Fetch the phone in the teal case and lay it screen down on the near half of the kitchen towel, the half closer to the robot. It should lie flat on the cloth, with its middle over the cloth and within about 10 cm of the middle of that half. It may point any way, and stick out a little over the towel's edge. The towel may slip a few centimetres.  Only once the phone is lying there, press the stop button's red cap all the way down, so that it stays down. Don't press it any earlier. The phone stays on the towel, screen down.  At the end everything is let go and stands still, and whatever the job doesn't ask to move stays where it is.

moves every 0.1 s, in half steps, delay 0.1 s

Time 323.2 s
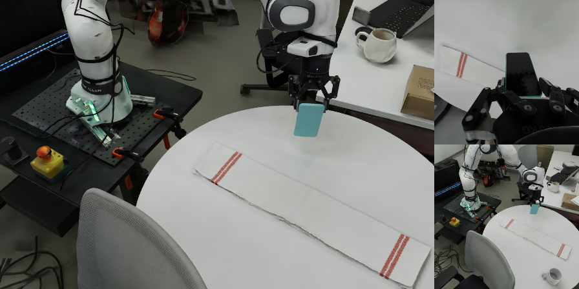C546 R561701469497592461600500493071e462583520

R348510389457482501490
R352522396458482498490
R356532399460482497490
R369540414466486496490
R384546422469488497490
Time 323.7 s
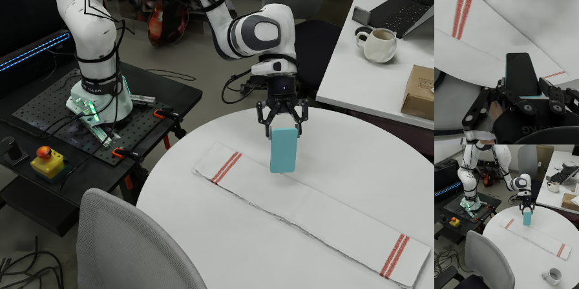C546 R539704445506573432600500508071e457580523

R412542439476492497490
R432536450480496497490e535542547
R456524469488500500490e522528529
R470512482495502498490
R479504491
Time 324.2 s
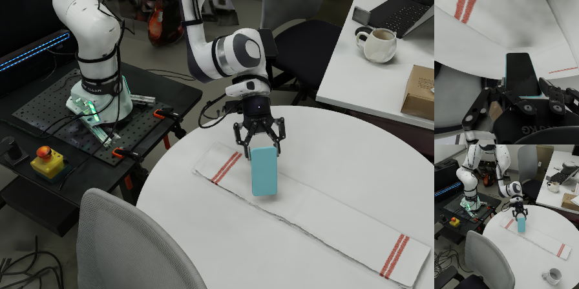C546 R527710436511562422599500515071e462585530

R483496493
R483494493
R483496493
R481498494
R482500501
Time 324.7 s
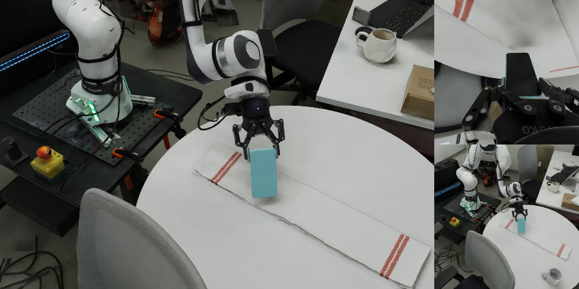C546 R527710434512560421599500514071e463587532

R486502503
R489502506
R494500506
R498498505
R500496504
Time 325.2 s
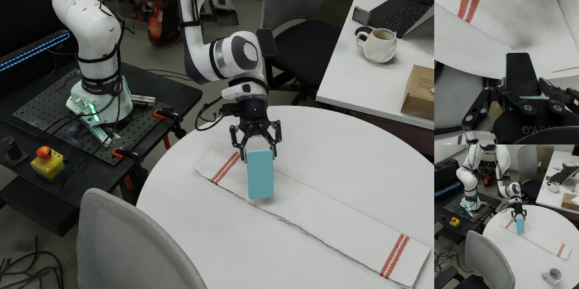C546 R525711434511561422599500513071e463586531

R501496502
hold
hold
hold
hold
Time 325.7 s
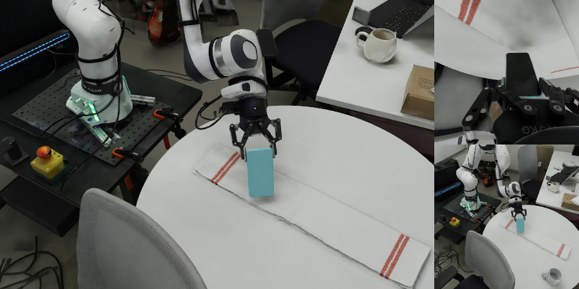C546 R525710435511562422599499513071e462585531

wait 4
R499504498
R501508502
R499518507
R500526512
R498538522
R497546529
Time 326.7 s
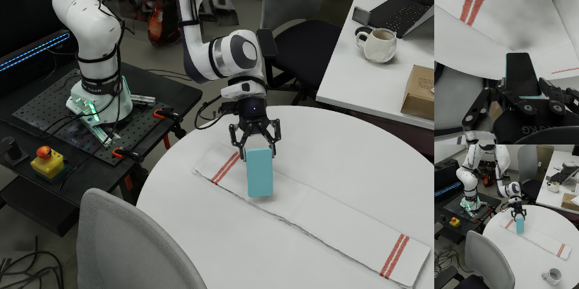C546 R525711436511562423599500514071e462585531

R496550539500502500490
R495550546502502499490
R494550551503504501490
R492552552504504500490e516532542
R490564558507504501490e519540544
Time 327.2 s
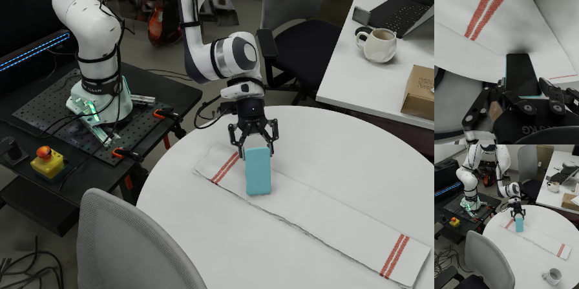C546 R524717442511563423599501515071e463587533

R488574561509502500490
R488584557510502501490
R488590552512502500490
R488594541512504500490
R490594533512504500490
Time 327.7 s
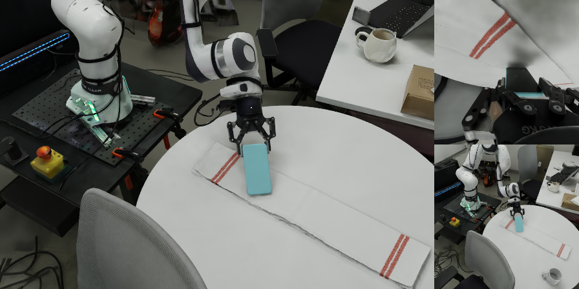C546 R523724451510566425599502515071e464590537

R492590523511504499490e544578540
R494584515511504499490e544580540
R497574506508506498490
R497564504506504499490
R500552504
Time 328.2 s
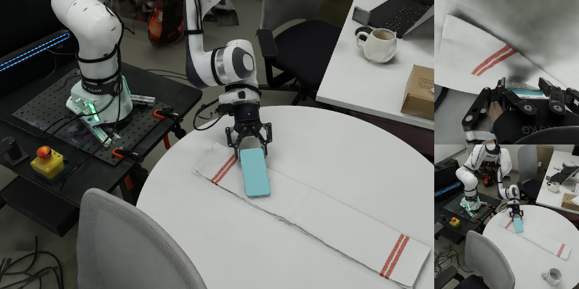C546 R522734455509569428599502515071e468597541

R502542504e521546523
R504534503504504498517e518540520
R503530501504502498517
R501528502504502498517
R501526502502500499510
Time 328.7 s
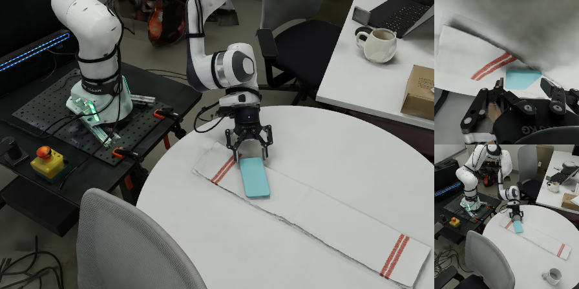C546 R522737456508570429599502514081e470600543

R502520499
R504512498
R504506498
hold
R502496499
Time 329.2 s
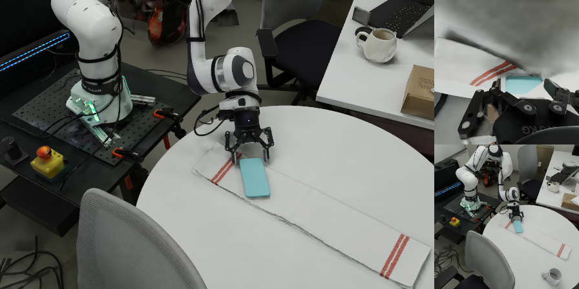C546 R522740456509570429599502514088e471604545

R500494500
R498494501
R498496501
R496498502
R497498504
R497498504
R497498504
R497498504
R497498504
R497498504
R496498502
R496498502
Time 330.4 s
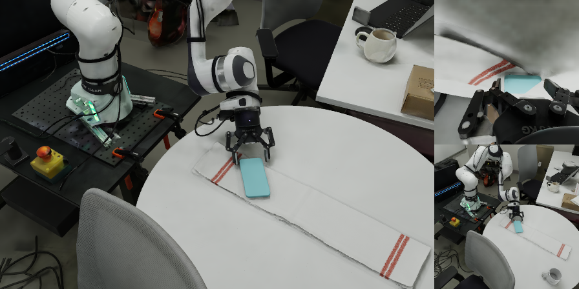C546 R522740456509570429599501514088e471604545

R494500501
R496500500
hold
hold
hold
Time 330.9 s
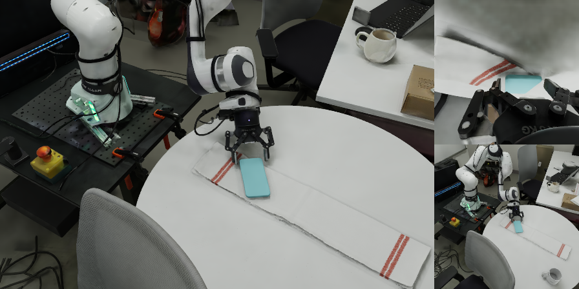C546 R522739456509570429599501514088e471603545

hold
R499490503
R500478504
R495450507503500501500
R492422507505500502500
R479384500518498504495
R469358494528496505495e378326373
R450348479546494509491e335308305
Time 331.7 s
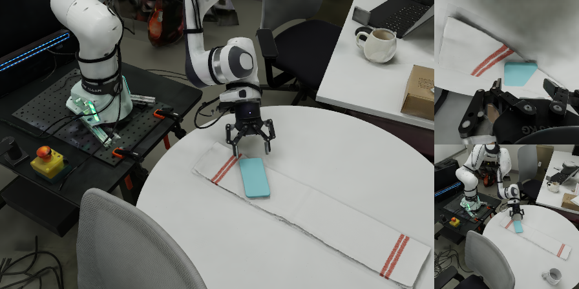C546 R522730456509572432599501514084e465594539

R436348471560494510494
R417364470571494509486
R419364476579492503491
R416366484582490496481
R414368492581488490489
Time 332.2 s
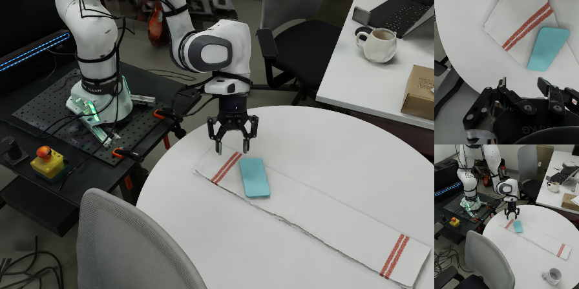C546 R507712443498586449598512515067e444570512

R408380498580490484478
R403390498576492481487e186536366
R397402495573492479475e213556404
R383414486566492482484
R361438483556492490477
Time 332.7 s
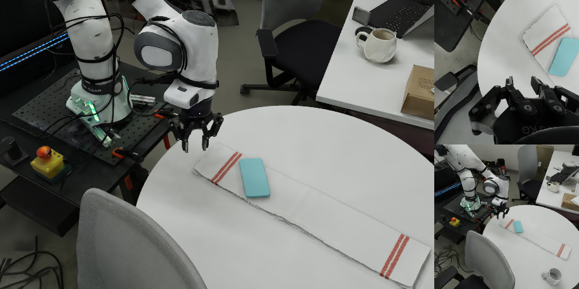C546 R480696434493599489597509524039e396568487

R346460481548494497483
R340478491542494502485
R335490499537496505493e411536537
R334502509533498507489e430526552
R331510517531498506494
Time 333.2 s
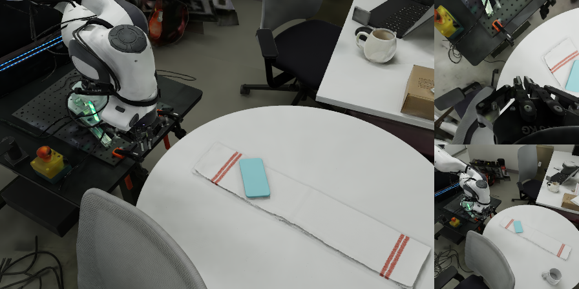C546 R449690432492598517595502530012e366579488

R331520528528500505493
R330526536526500506500
R331532542522500506500e464514576
R332538546519500506500e474510578
R333540550517500507500
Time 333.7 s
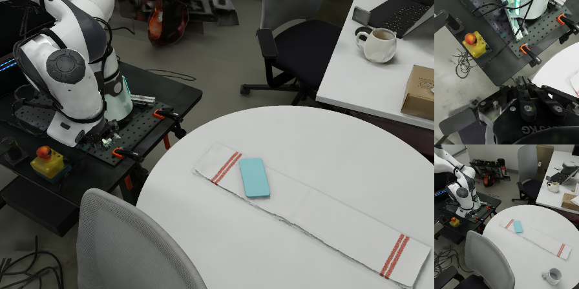C546 R417695438488594533595500533004e356583501

R334542554517502507500
R352540551515502506490
R368536547512502505496
R397528536509502504496
R417522527507502505500e509494525
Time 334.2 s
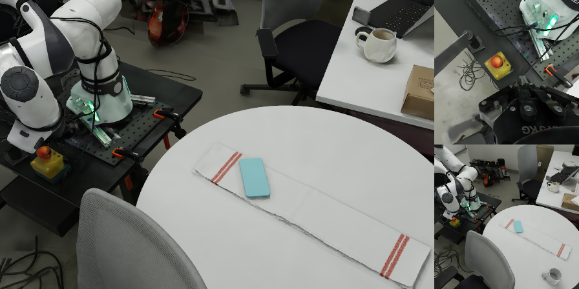C546 R390703448486590541594500534000e353585514

R447512515506502506500e510492510
R464504506503502505500
R475500500503504505500
R477498496503504505500
R477498496503504505500
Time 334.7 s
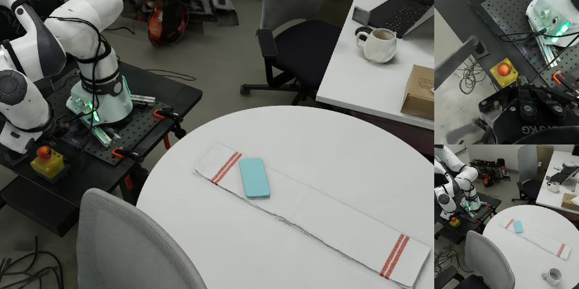C546 R384705451486589543594499535000e353585518

R477498496503504505500
R479498495503504505500
R481498494501504506500
R485498494
R491498496
hold
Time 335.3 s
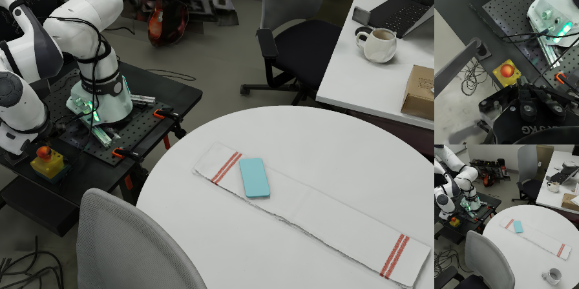C546 R381705451485589544594500533000e353585518

hold
R504500500
R506500499
R508500498
R508500498
R506500499
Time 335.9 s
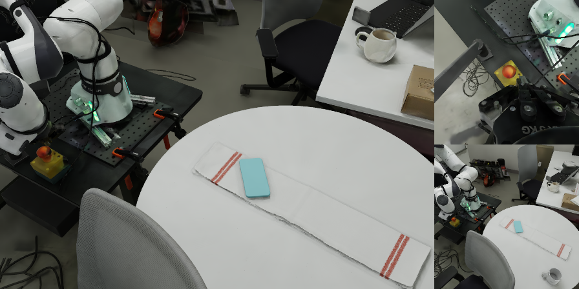C546 R380705451484588544594501533000e354584517

R504500500
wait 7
R497504504
R492506507
R485510510
R480514513
R476518515
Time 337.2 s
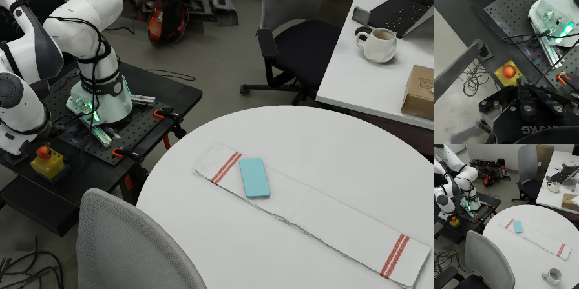C546 R380705451483588544595502532000e354584517

R476520518
R475522516
R476522515500496496500
R476524515499496494500
R478524514499494494500
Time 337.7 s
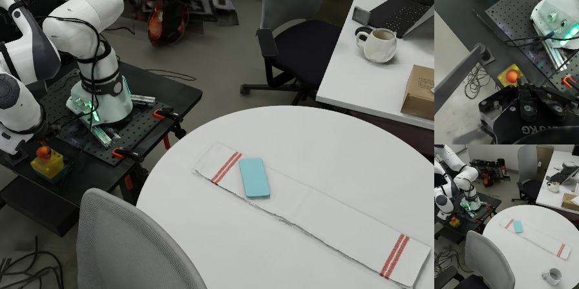C546 R377707453483588545595502531000e354584520

R478524514499494494500
R478524514499496494500
R480526513499496494500
R479528511499496494500
R482530510499494494500
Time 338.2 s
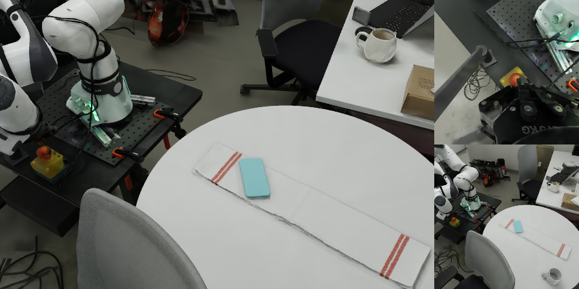C546 R373709455484588545595502531000e354585521

R484532509500494496500
R490532507500494496500
R493530504500494496500
R494530501499494498500
R496530500499494498500
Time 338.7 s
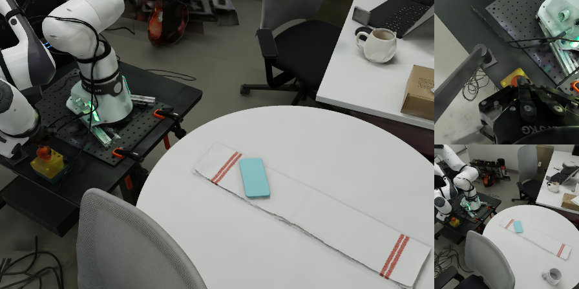C546 R372713457485588545595500531000e353586521

R496530500
R494530501
R494530501
R494532501
R494536501
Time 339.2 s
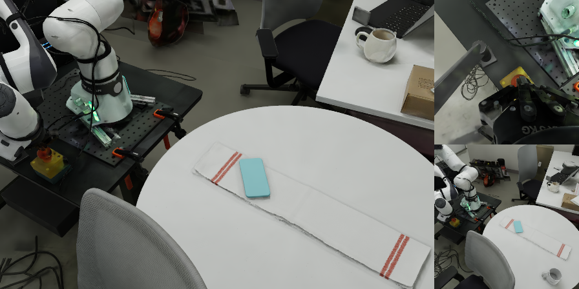C546 R372716457485588544595500533000e352586519

R494538501
R500500500
R500500500500500500500
hold
hold
